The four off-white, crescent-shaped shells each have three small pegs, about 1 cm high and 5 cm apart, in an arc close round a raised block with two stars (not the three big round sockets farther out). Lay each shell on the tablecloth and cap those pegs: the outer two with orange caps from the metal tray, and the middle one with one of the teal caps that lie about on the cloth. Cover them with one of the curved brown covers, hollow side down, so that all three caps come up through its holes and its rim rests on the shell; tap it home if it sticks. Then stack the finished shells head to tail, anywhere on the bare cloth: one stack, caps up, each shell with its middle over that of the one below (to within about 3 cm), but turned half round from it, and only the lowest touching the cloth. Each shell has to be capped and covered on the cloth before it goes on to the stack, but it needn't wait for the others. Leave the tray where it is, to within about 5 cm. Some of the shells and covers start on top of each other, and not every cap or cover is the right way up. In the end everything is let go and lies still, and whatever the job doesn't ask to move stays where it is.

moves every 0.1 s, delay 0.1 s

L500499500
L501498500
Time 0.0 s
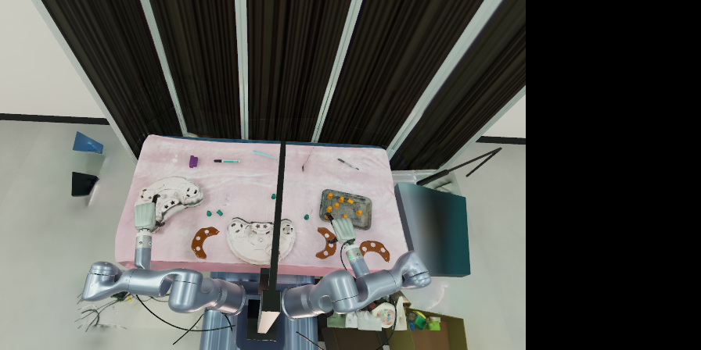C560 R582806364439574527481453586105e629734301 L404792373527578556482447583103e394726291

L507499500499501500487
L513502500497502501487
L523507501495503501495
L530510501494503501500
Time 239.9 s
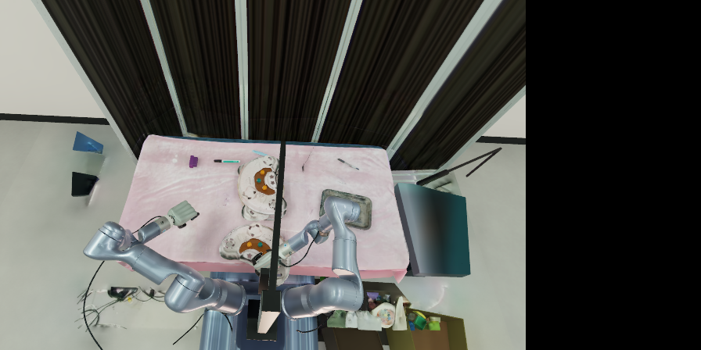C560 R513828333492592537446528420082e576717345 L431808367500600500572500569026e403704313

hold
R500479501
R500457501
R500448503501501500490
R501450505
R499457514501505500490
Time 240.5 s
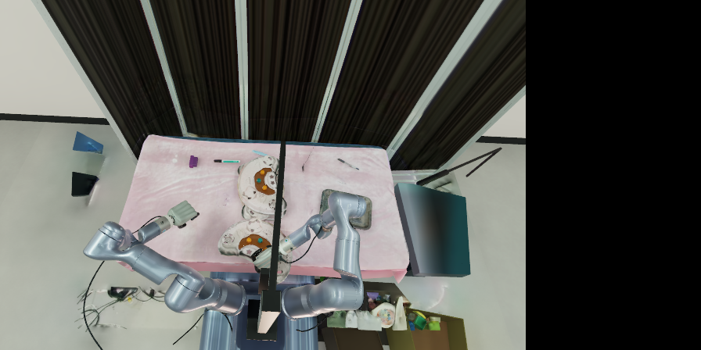C560 R513812334493593537446528421082e576703342 L431808367500600500572500569026e403704313

R497463523501507501490
R497473530501510500490
R495481533501510500490
R497490523501507500490
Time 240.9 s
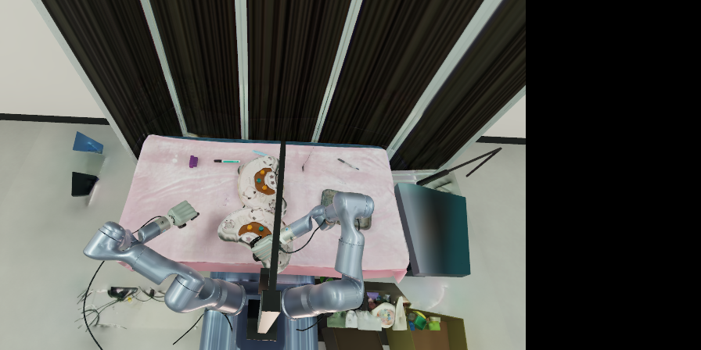C560 R511798343497593538437528427082e576691337 L431808367500600500572500569026e403704313

R497494524502507500490
R497494530501510500490
R496494538501512500490
R495495536501512500490
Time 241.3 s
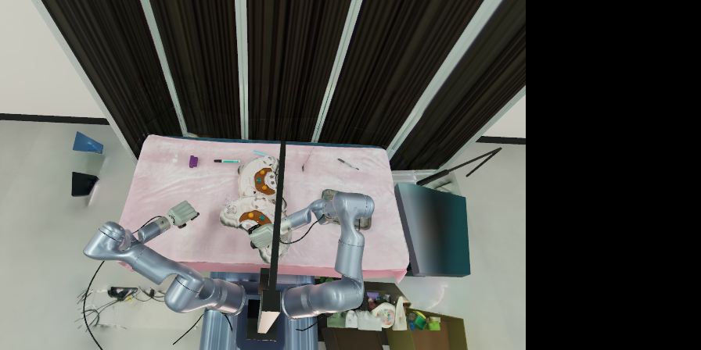C560 R510795354501592539428528436082e575689336 L431808367500600500572500569026e403704313

R495497535501512500490
R494497535501512500490
R494497536501511500490
R494496535501511500490
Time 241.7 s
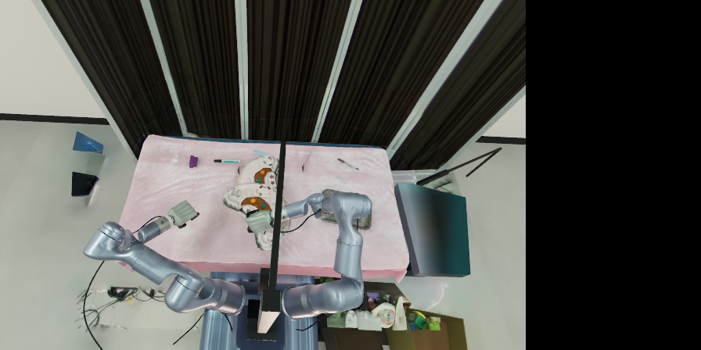C560 R508793368508592539418528450082e573690336 L431808367500600500572500569026e403704313

R495496535501512500490
R495497535501512500490
R494497536501511500490
R494496536501511500490
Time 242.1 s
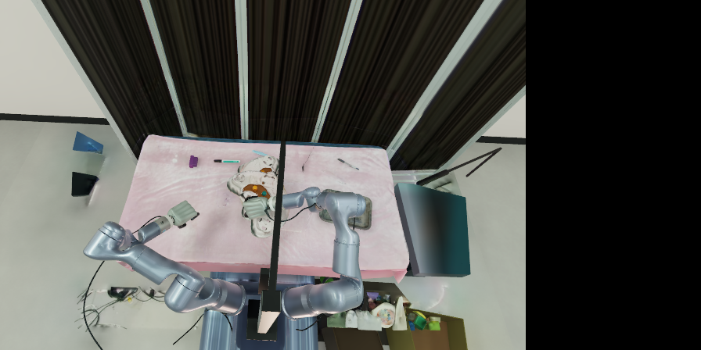C560 R506791382514592537411528464082e570691337 L431808367500600500572500569026e403704313

R495496536501512500490e492506503
R496497536501512500490
R495497535502511500490
R495498535502511499490
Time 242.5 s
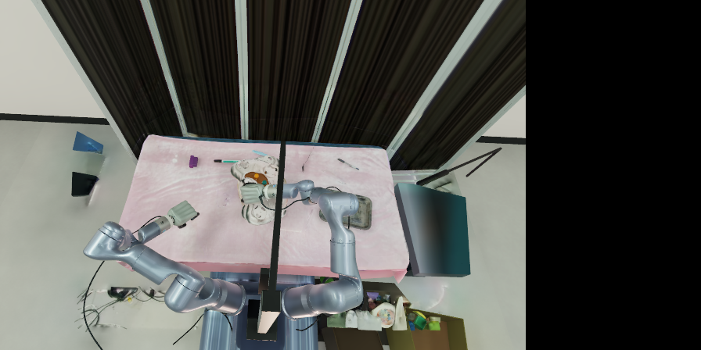C560 R503789396519592535406527480082e565694339 L431808367500600500572500569026e403704313

R495502535501511499490
R496506536501511499490
R498517527501508499490
R499525518502505499490
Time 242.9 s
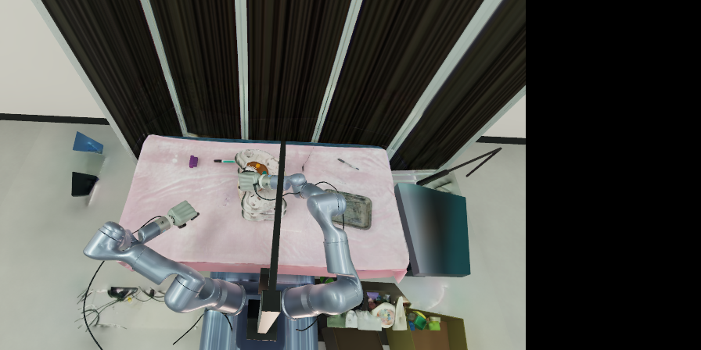C560 R501791410525591532404528495082e559699341 L431808367500600500572500569026e403704313

R501520508500504500490
R501518503
R501518502
R503520500
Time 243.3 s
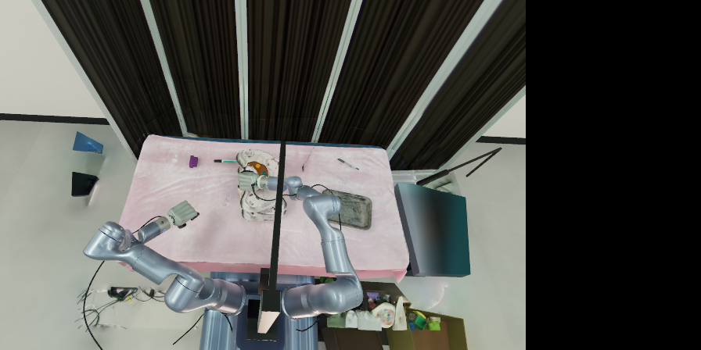C560 R500798413526591532404528498082e557706343 L431808367500600500572500569026e403704313

R502516501
R501512502
R501510502
R502509502
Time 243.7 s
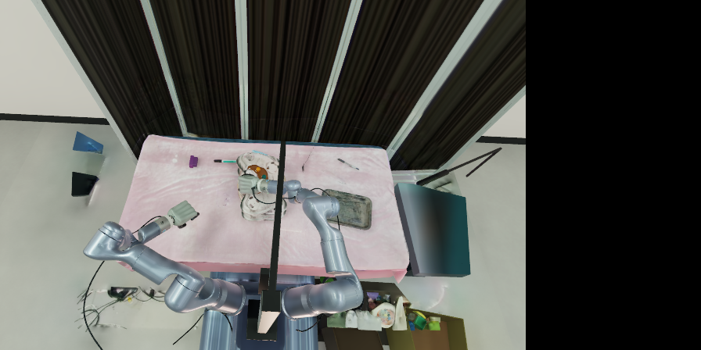C560 R501804413526591532404528499082e558711344 L431808367500600500572500569026e403704313

R502508502
R502508501
R501505501
R501504501
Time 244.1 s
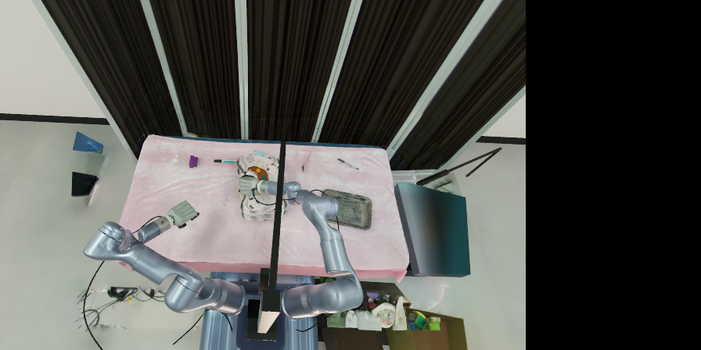C560 R501807413526591532404528499082e558713345 L431808367500600500572500569026e403704313

R501504502
R501504501
R502504500
R502503499
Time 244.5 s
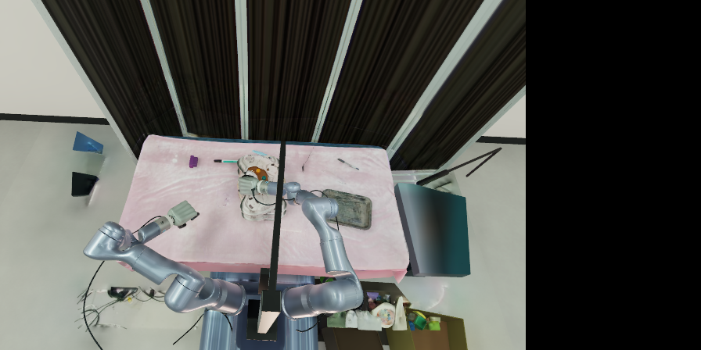C560 R500808413526591533404528499081e558714345 L431808367500600500572500569026e403704313

R502503499
R502503499
R502503499
R502503499
R502503499
R502503499
R502503499
R502503499
R502503499
R502503499
R502503499499500499527
R502502499499500499527
R502502500500499499514
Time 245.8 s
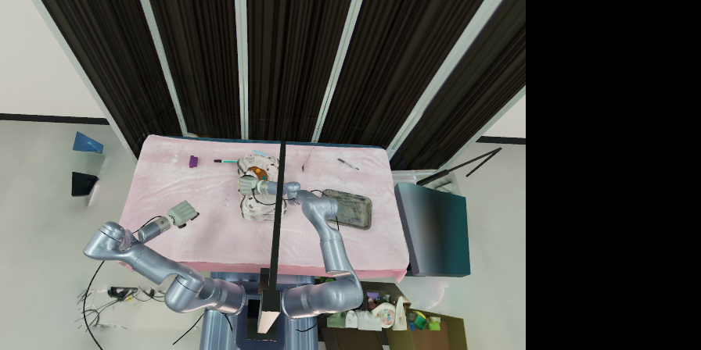C560 R501808413526591531404528499090e558714345 L431808367500600500572500569026e403704313

R499498501501499500505
R500484501
R501470500
R507469501
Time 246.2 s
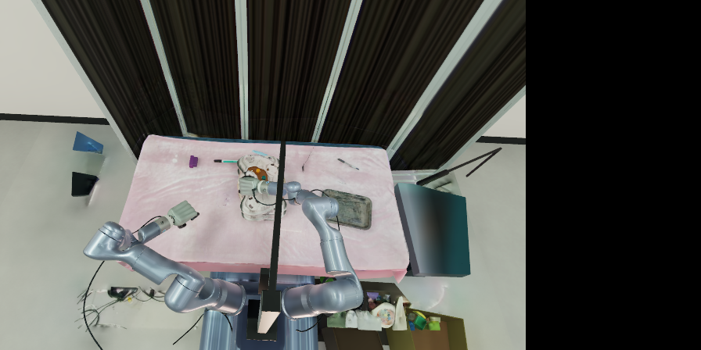C560 R501806412526591531404528499098e558712344 L431808367500600500572500569026e403704313

R515478497
R525485492
R530486491
R533487491
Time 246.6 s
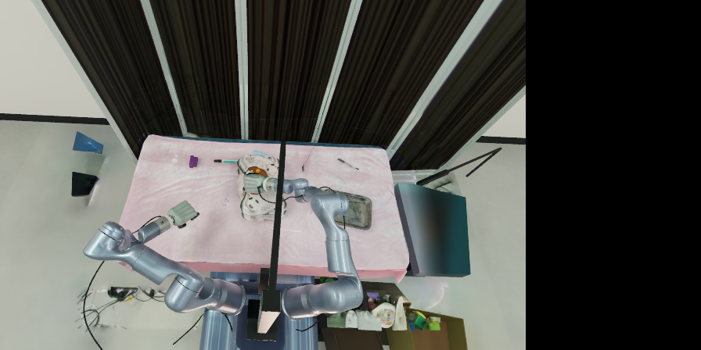C560 R508797410527591533404529498098e564702342 L431808367500600500572500569026e403704313

R532487490
R532487490
R531487490
R520491495
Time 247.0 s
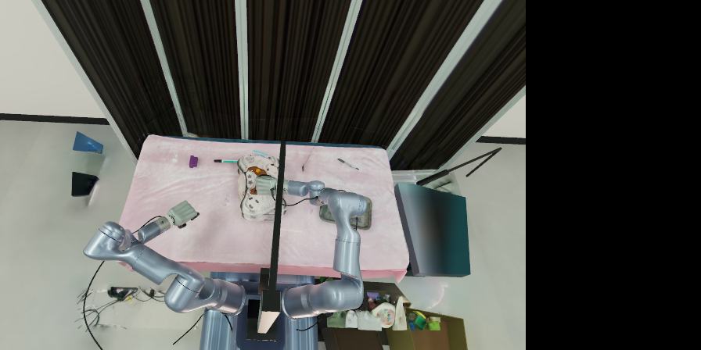C560 R521793405526591532404528498098e574696340 L431808367500600500572500569026e403704313

R517493496
R518493494
R520494495
R515495497
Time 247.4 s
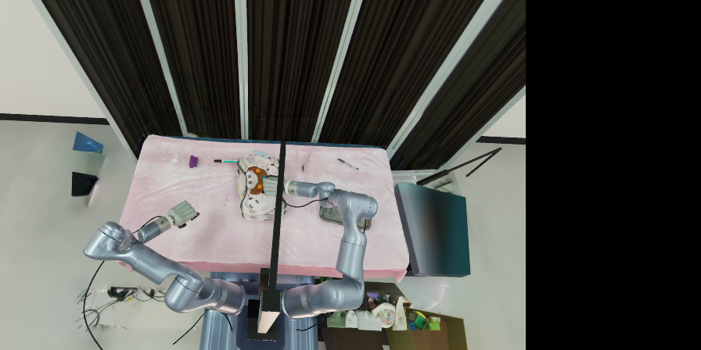C560 R528790403526591532404528499098e579692337 L431808367500600500572500569026e403704313

R511497497
R511499497
R510499497
R508499498
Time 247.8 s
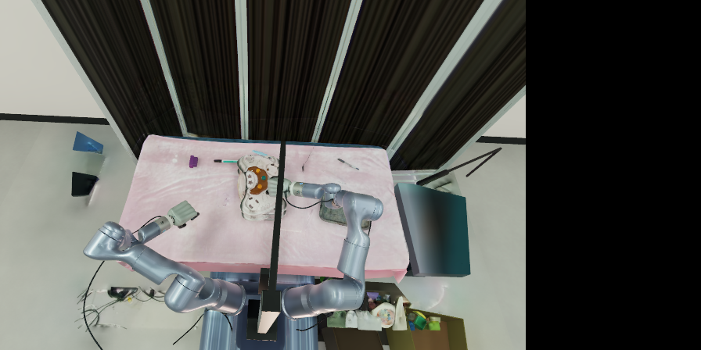C560 R533789401526591532404528499098e582691336 L431808367500600500572500569026e403704313

R505502499
R503506500
R501508500
R500505500
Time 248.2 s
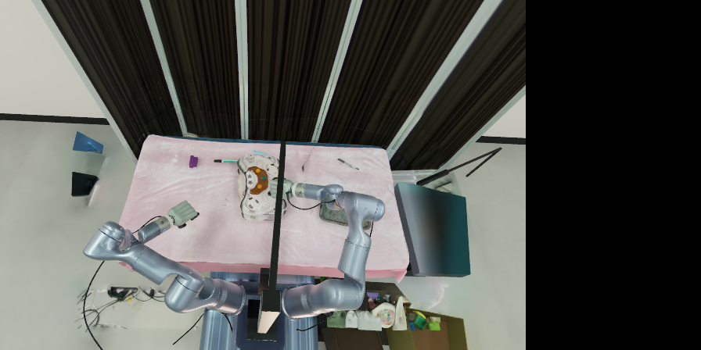C560 R534790401526591532404528498098e583691335 L431808367500600500572500569026e403704313

hold
hold
hold
hold
L500500500501500501540
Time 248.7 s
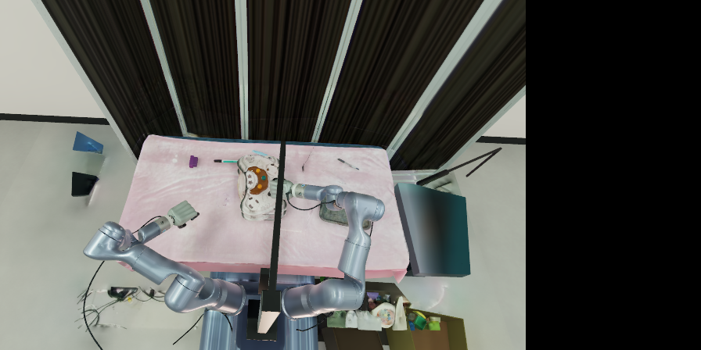C560 R534791401526591532404528498098e584692336 L431808367500600500572500569026e403704313

L500500500501500501540
L500500500500499500540
L499500500500500500540
L500500500500500500528
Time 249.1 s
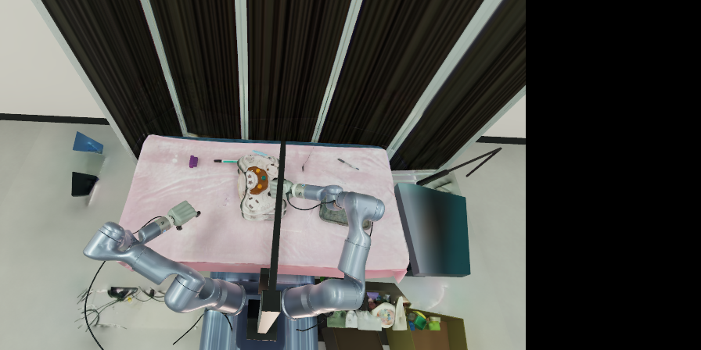C560 R534791401526591532404528499098e584692336 L431808367500600500572500569081e403704313

L500500500500500500511
hold
hold
hold
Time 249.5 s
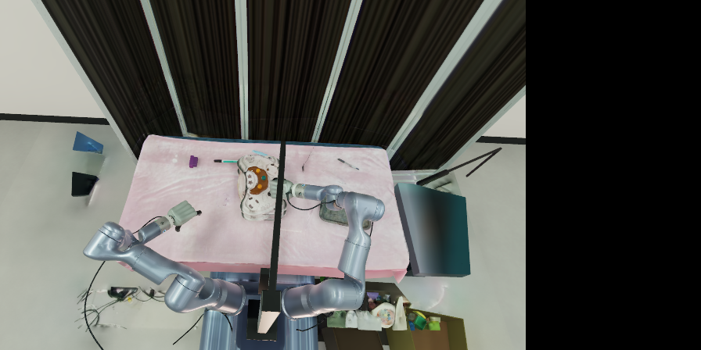C560 R534791401526591532404528499098e584692336 L431808367500600500572500569097e403704313

hold
hold
hold
hold
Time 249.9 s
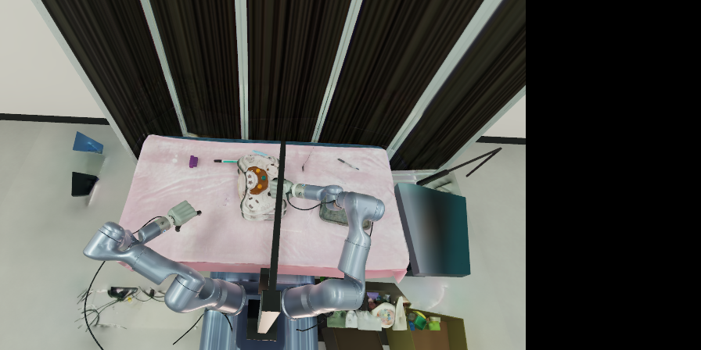C560 R534791401526591532404528499098e584692336 L431808367500600500572500569097e403704313

hold
hold
hold
hold
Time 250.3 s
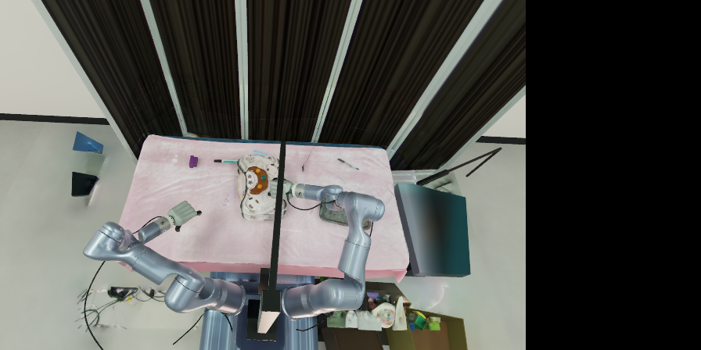C560 R534791401526591532404528498098e584692336 L431808367500600500572500569097e403704313

hold
hold
hold
hold
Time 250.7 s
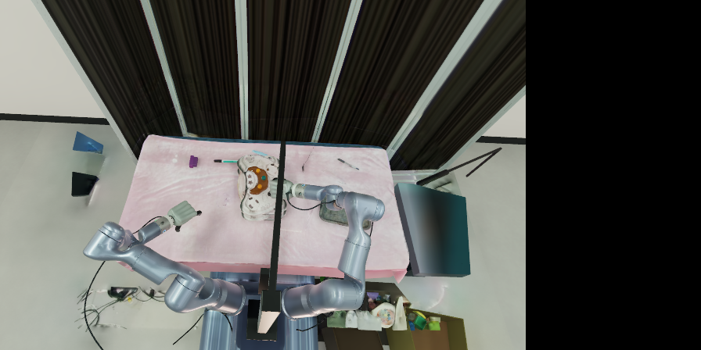C560 R534791401526591532404528498098e584692336 L431808367500600500572500569097e403704313

done
